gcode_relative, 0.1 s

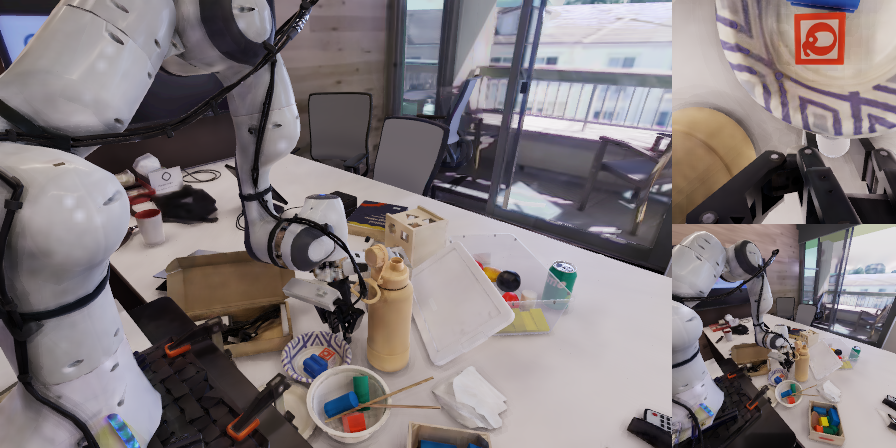R 468 15 20, -3 -17 -98, -10 98 -17, 29. Camera -16 -467 652, 63 64 -44, 71 -71 -2

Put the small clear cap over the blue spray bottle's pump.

G91 G1 X0.0 Y0.0 Z0.0 A0.0 B0.0 C0.0 S0.0
